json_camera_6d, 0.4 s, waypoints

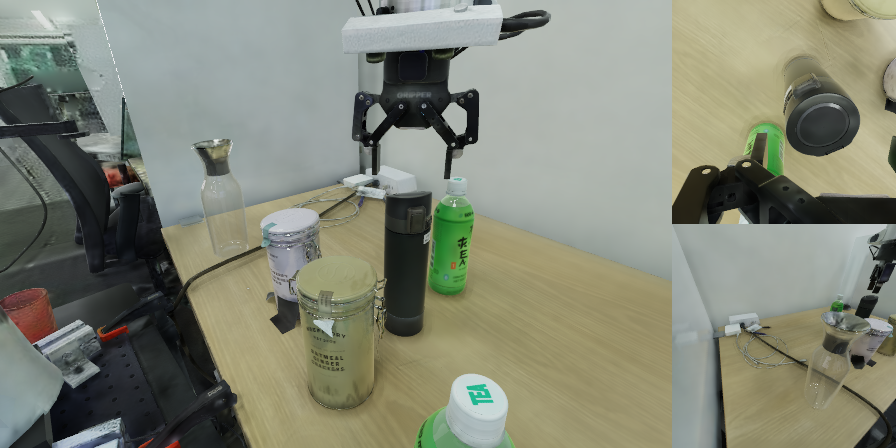R 98 -64 438, 4 91 42, -95 -10 30, 87. Camera 380, -5 -91 -42
{"arm": {"position": [0.098, -0.064, 0.438], "rotation": [-0.317, 0.412, -0.854, -0.948, -0.098, 0.304], "gripper": 0.087}}

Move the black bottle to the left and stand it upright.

{"arm": {"position": [0.099, -0.006, 0.463], "rotation": [-0.317, 0.412, -0.854, -0.948, -0.096, 0.305], "gripper": 0.087}}
